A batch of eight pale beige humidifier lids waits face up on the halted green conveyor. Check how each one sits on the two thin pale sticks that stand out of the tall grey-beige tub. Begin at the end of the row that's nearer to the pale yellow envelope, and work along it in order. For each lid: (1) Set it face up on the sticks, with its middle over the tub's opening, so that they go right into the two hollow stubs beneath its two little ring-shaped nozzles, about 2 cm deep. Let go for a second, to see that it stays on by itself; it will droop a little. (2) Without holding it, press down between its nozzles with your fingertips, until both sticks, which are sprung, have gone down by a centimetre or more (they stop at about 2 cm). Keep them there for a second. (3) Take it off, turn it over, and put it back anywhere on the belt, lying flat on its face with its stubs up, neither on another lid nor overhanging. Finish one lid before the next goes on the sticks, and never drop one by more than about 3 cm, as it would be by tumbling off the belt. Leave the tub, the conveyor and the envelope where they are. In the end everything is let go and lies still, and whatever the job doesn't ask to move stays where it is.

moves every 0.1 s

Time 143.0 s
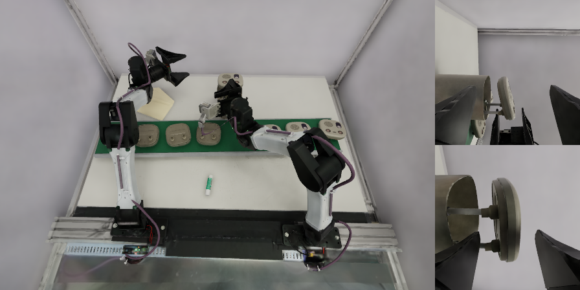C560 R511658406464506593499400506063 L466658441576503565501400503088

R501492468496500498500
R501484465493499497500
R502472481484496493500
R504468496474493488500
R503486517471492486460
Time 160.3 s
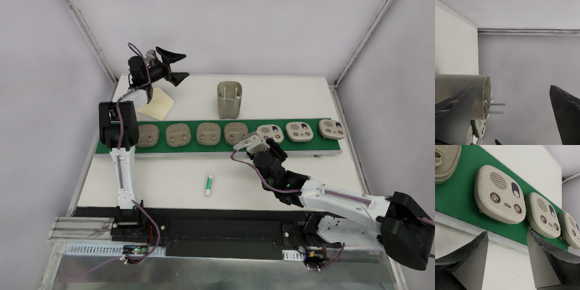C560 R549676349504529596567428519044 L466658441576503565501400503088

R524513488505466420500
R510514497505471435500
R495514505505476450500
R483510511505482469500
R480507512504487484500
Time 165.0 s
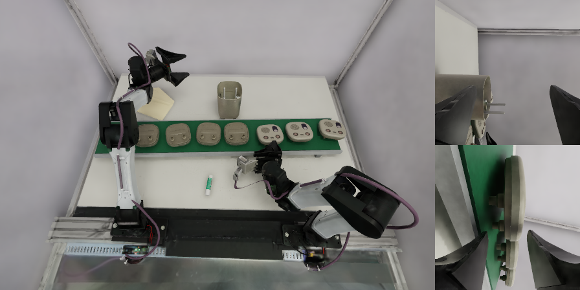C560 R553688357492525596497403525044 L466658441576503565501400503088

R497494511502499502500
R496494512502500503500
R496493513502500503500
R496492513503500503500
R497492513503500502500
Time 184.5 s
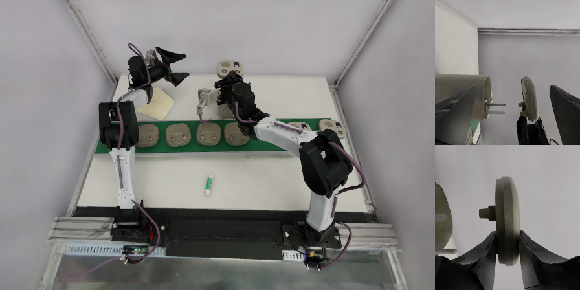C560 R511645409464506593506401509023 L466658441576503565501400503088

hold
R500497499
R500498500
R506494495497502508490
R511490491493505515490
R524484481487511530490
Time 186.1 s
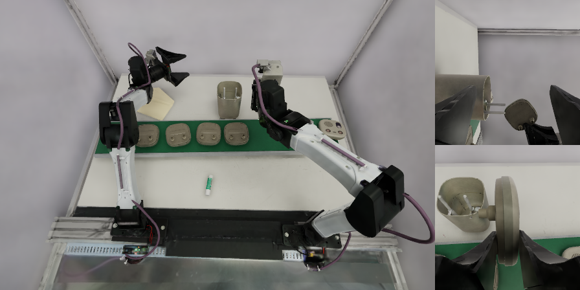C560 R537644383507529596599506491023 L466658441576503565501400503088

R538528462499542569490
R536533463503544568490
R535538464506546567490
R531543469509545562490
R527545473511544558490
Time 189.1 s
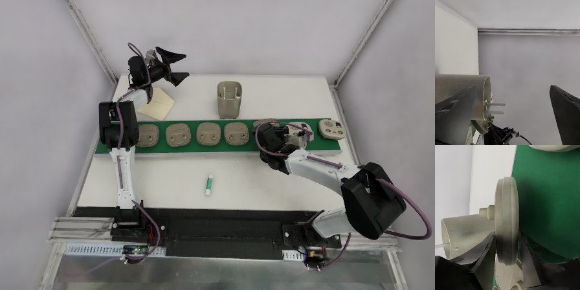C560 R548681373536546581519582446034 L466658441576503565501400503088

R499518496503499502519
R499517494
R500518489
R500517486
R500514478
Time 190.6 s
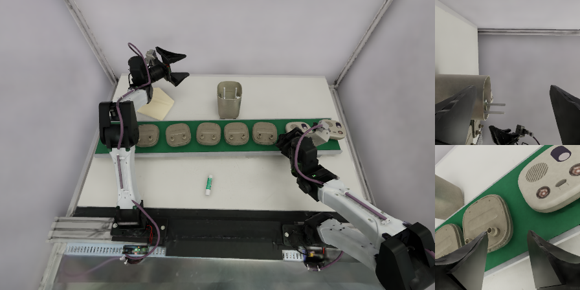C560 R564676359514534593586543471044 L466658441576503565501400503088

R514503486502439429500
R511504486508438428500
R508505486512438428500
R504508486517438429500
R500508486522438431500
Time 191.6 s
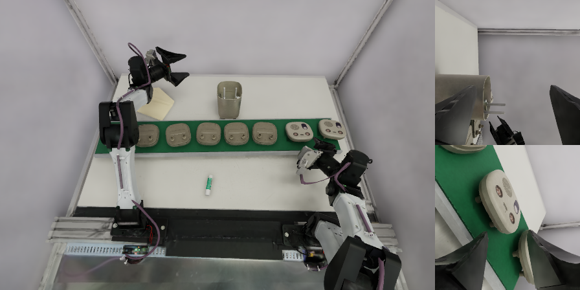C560 R585680354455525586533416542044 L466658441576503565501400503088

R487510501532457468500
R487505504525467480500
R488494506520477489500
R490486507517484494500
R492490506512488498500
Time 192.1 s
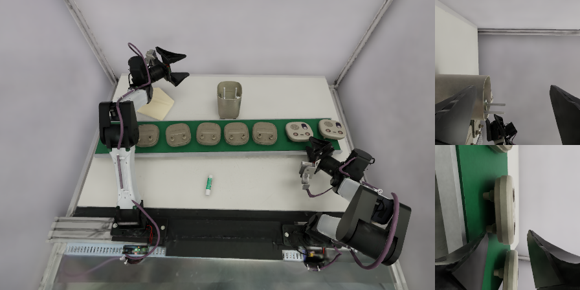C560 R586684359439523576502405530044 L466658441576503565501400503088

R492496501507490501500
R490496497505491503500
R489494494505492503500
R489495493503492504500
R489497492502492505500
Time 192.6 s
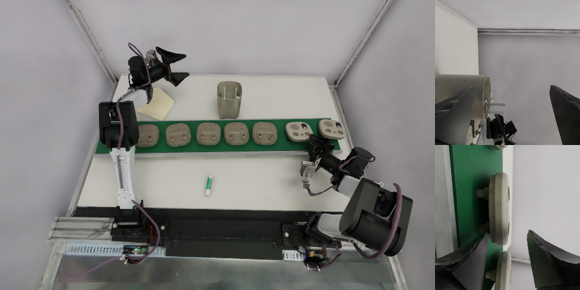C560 R587683361438521576499403526044 L466658441576503565501400503088

R488499492501492505500
R489500492501493505500
R491500493500494505500
R493501494500496504500
R495501495499497502500
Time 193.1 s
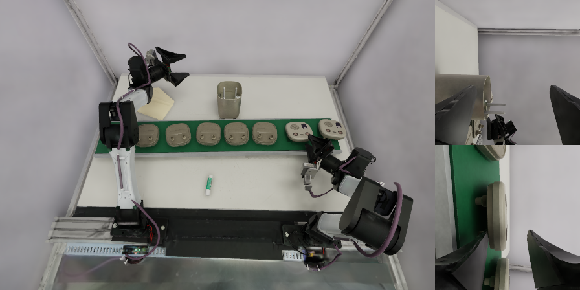C560 R585682359434517573501403524044 L466658441576503565501400503088

R496503497
R498504498
R499503499
hold
hold
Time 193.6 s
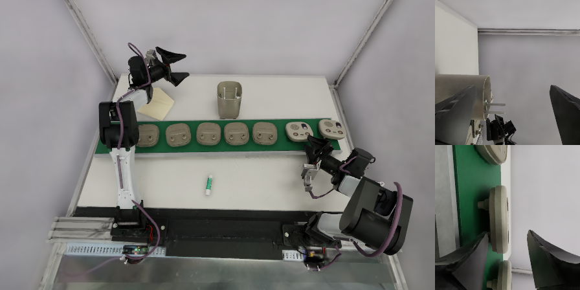C560 R584683359432518572501403525044 L466658441576503565501400503088

hold
hold
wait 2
R501502501
R501505501501501499500
R502507501
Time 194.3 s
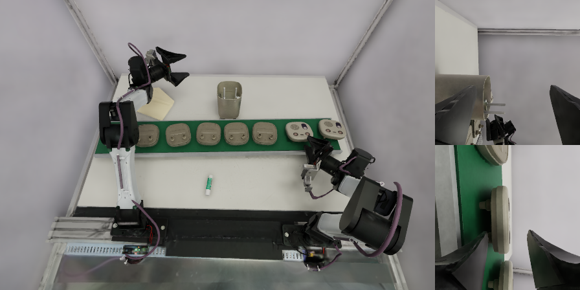C560 R584684358432518571501403525044 L466658441576503565501400503088

R502509502
R503509503502501499500
R502506503
R502507504
R502505505503500499500
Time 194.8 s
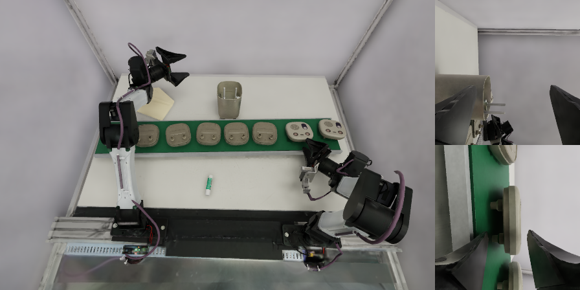C560 R584688359432518572501403525044 L466658441576503565501400503088

R502504505
R501502506
R499499508
R498498509
R497498510
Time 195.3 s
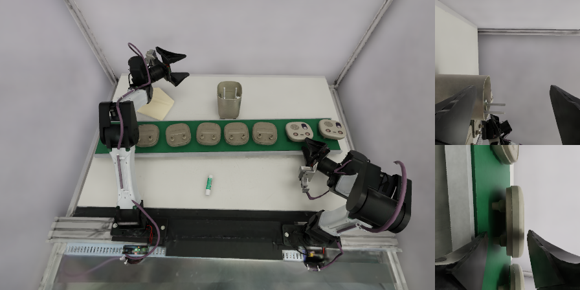C560 R583689360432517571500403523044 L466658441576503565501400503088

R498498511
R500497511
R500497512
R501496514
R501496514
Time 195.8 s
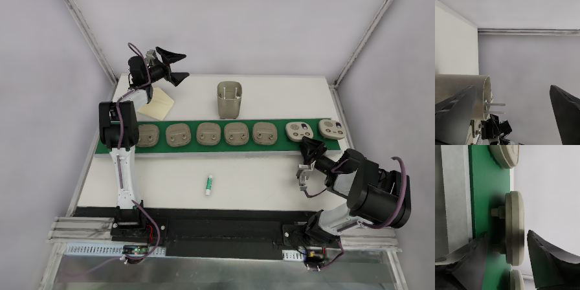C560 R582689362431517571500403523044 L466658441576503565501400503088

R501496515
R501496515
R501497515
R501497515
R501498516
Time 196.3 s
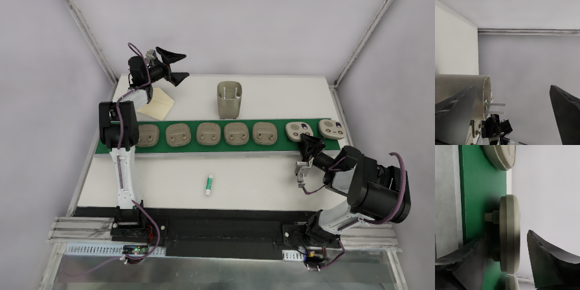C560 R580688365431516571500402522044 L466658441576503565501400503088

R502498514
R503499512499503500500
R503500509499503500500
R503500508499503500500
R503500507
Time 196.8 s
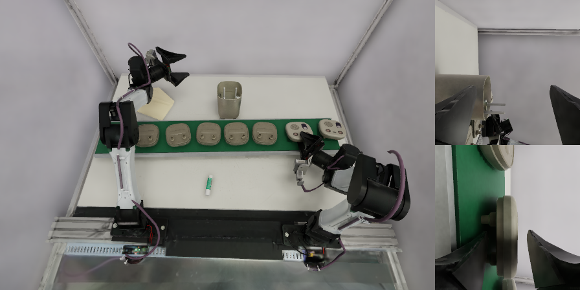C560 R580688367432517571499402522044 L466658441576503565501400503088

R503500507
R503500506
R503500504
R502501502
hold
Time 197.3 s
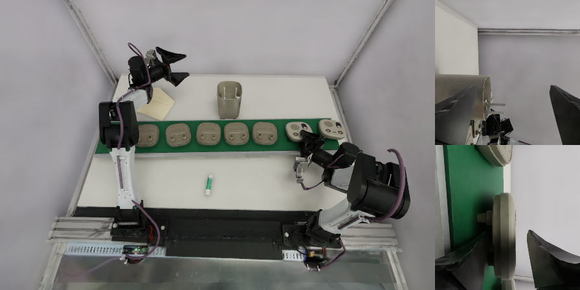C560 R581687368433517572500403522044 L466658441576503565501400503088

hold
hold
R500500499499500500467
R500500499499500500467
R499498499500499500476
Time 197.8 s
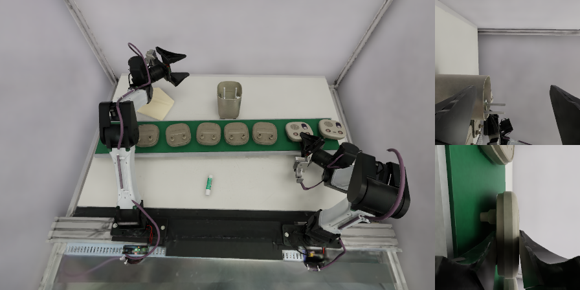C560 R581688368434518573500403524023 L466658441576503565501400503088

R499496500501499500489
R499484499501499500489
R499473499500499500489
R489456506501499500490
R478441513504499499490
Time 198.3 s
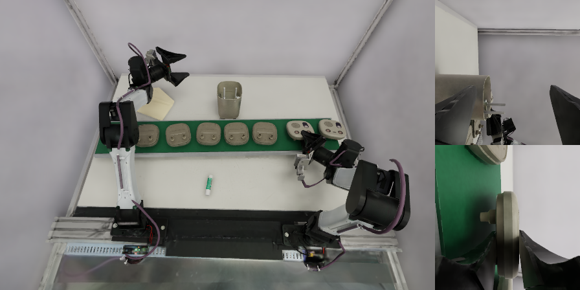C560 R580683369434519573501404526023 L466658441576503565501400503088

R459433527506498499490
R448433535506500500490
R443434542505502500490
R444433544506505500490
R447431547508507500490
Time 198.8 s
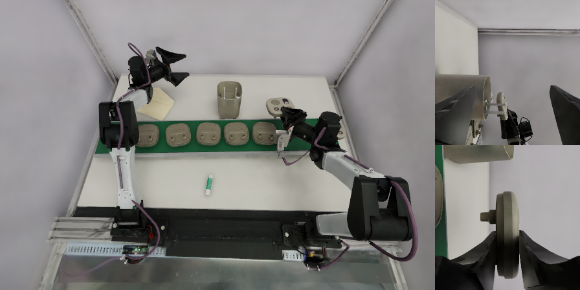C560 R555661383430517569499403523024 L466658441576503565501400503088

R448434549508508500490
R447440549508508501490
R446441549508508501490
R444440548510507501490
R442438549512507501490
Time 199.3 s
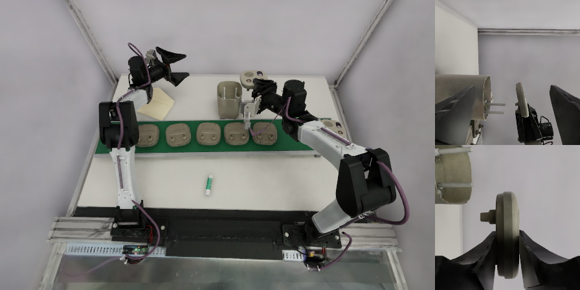C560 R529645401432516571499402520024 L466658441576503565501400503088

R449451541513507501490
R455464532512506501490
R473486516510505501490
R486498506509504502490
R496495500510503502490
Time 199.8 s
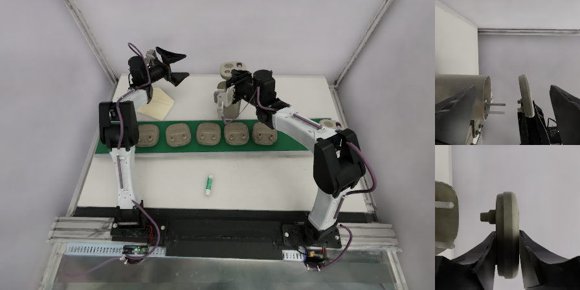C560 R512647410435517574496402520024 L466658441576503565501400503088

R500487498512502504490
R498483498513501504490
R496481497513500504490
R496478498513500504490
R497475498512500504490
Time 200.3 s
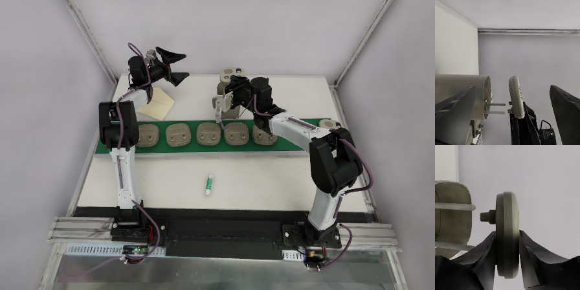C560 R512652410437517575496402519024 L466658441576503565501400503088

R499471499512500504490
R500470499512500504490
R500471499511499504490
R500471499511499504490
R500473499510499504490
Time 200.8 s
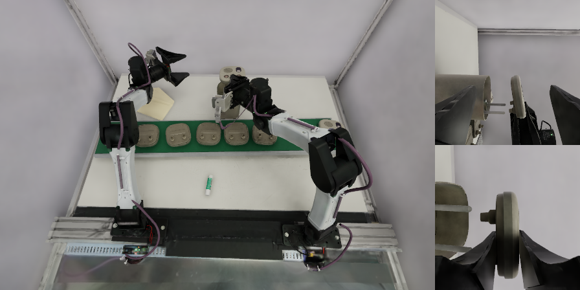C560 R512651410437514576497401516024 L466658441576503565501400503088

R500475498509499503490
R500478498508499502490
R500482498506499502490
R501485498505499501490
R501489498503500501490
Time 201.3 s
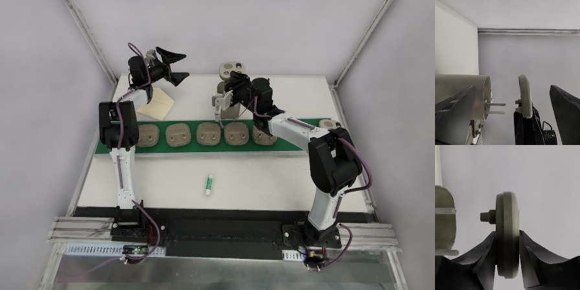C560 R511647410437508577500401510024 L466658441576503565501400503088

R501492498
R501494498
R501494498
R501496498
hold
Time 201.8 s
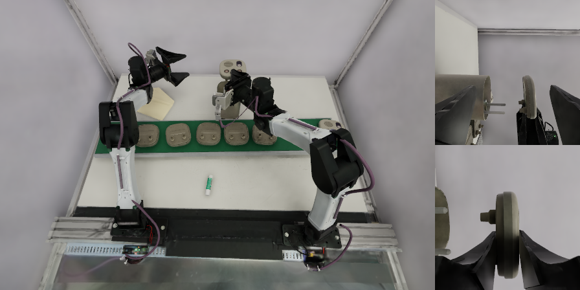C560 R512644410437506577500400508024 L466658441576503565501400503088

R500502500
R500505501
R500505501
R500505501
R498511500
R496517499500500499490
R494523499
R492524499
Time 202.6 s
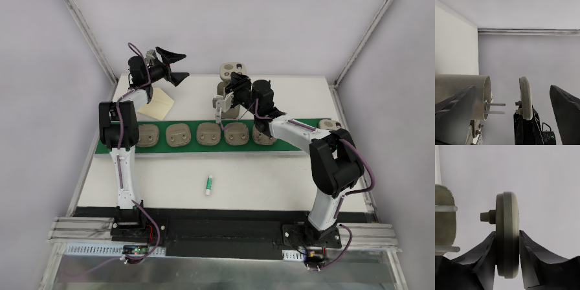C560 R512647409436507577500400509024 L466658441576503565501400503088

R492517501
R493514503
R496514505
R497515506
R497517506
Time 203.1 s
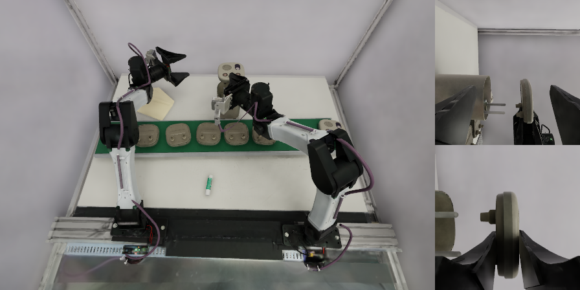C560 R510647408435504576501400506024 L466658441576503565501400503088

R497517505
R498512503
R499503501
R500501500
R501504500
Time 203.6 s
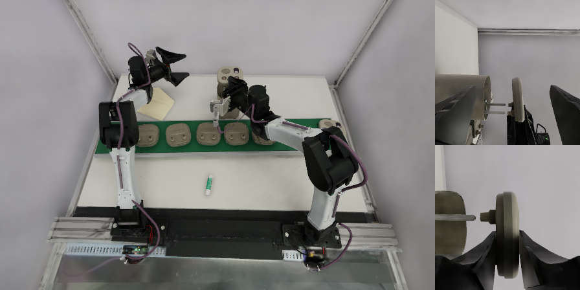C560 R509652409436506577499400508024 L466658441576503565501400503088

R501510500
R501516500
R500521500
R500523500
R500511500
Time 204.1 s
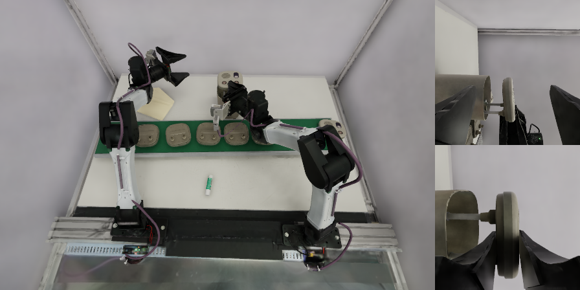C560 R510658409436506577499400508024 L466658441576503565501400503088

R500499500
hold
hold
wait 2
R500498500500499500540
R500498500500499500540
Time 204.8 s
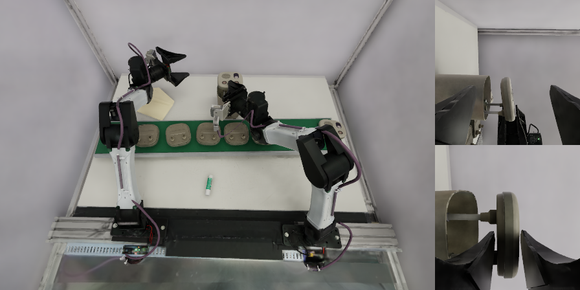C560 R510658409436505577500400507044 L466658441576503565501400503088

R502498496500499500534
R504498491
R504498491
R504498492
R503494494
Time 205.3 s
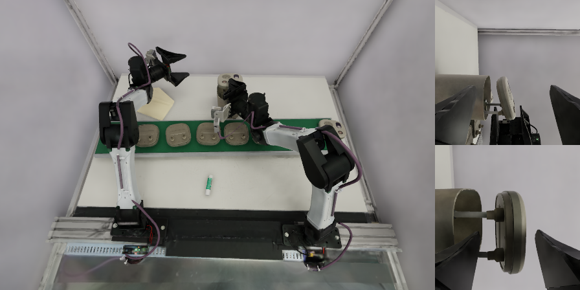C560 R510659408436507577499400508063 L466658441576503565501400503088

R502493495
R502493495
R502493495
R506493486
R509495478
R511492470496501498500
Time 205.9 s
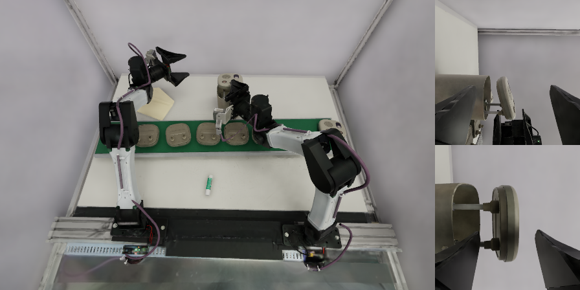C560 R513657403436506577499400507063 L466658441576503565501400503088

R511486467493503495500
R505477481484507488500
R502476495476511480500
R498496518472512478460
R499520529470512477460
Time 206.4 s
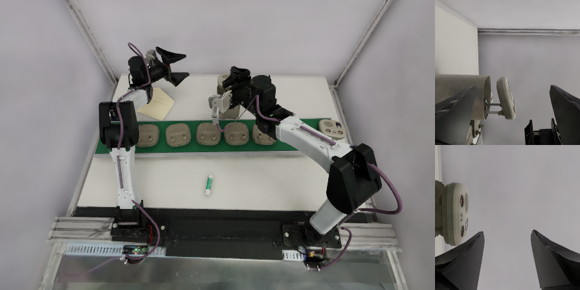C560 R511633399441515580493401514039 L466658441576503565501400503088

R499556534468510477460
R497583537465509476475
R499588528470507479479
R502576518476506484492
R505564507483504489500
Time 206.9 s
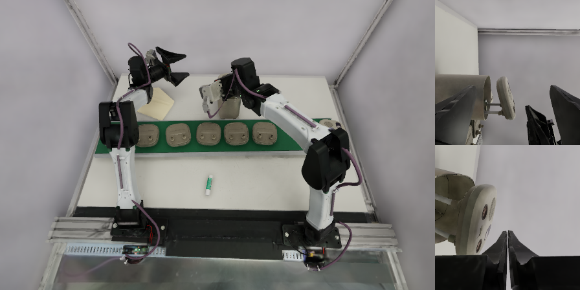C560 R509648410453546575477411540000 L466658441576503565501400503088

R505555504488503492500
R506558499487502493500
R508568494484502492500
R510577490482502491500
R512584486479502490500
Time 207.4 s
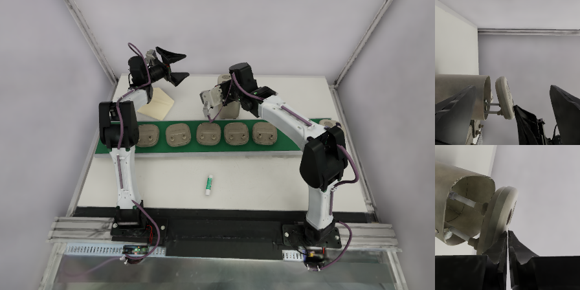C560 R509655409455551574474414544000 L466658441576503565501400503088

R513592483476502489500
R515598479473503487500
R515593480474503488500
R515589481475503488500
R515587481475503488500
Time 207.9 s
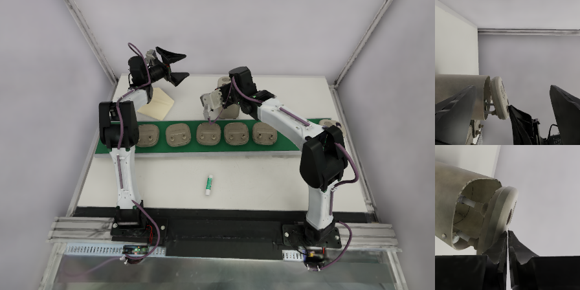C560 R509658409455551574474414544000 L466658441576503565501400503088

R515585481475503488500
R515585481475503488500
R515584481475503488500
R515584481475503488500
R515584481475503488500
R515584481475503488500
R515584481475503488500
R515584481475503488500
R515584481475503488500
R515584481475503488500
R515584481475503488500
R515584482475503488500
R515583481475503488500
R514572483478503490500
R513560485481503491500
R511531490488503495500
R508503495495502499500
R506477499502502502500
R503452503508502505500
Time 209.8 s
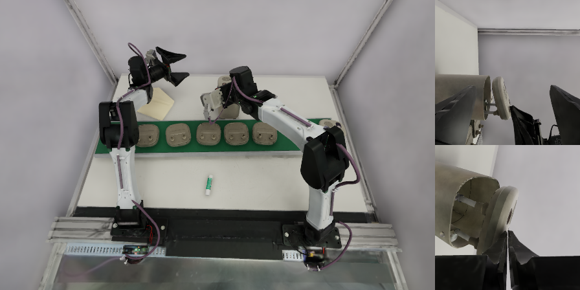C560 R510656408455549574475413543000 L466658441576503565501400503088

R504439501508502505500
R504427499507502505500
R504443474510506509500
R504467450512510512500
R504514449511514512540
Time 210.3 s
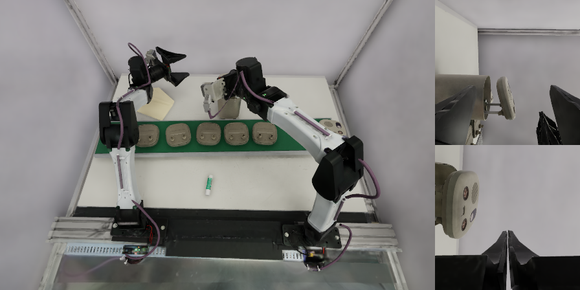C560 R511638400454536581484407532003 L466658441576503565501400503088

R497538463512515513540
R497546493512516512540
R503551509509517510513
R506531519507514508509
R503519522506510507500
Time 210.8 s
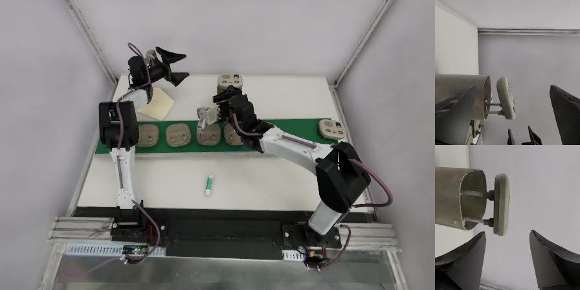C560 R510652393462523590495403522049 L466658441576503565501400503088

R502514523503506505500
R501515523501504503500
R501517519499504502500
R502515516498503501500
R501511513498503501500
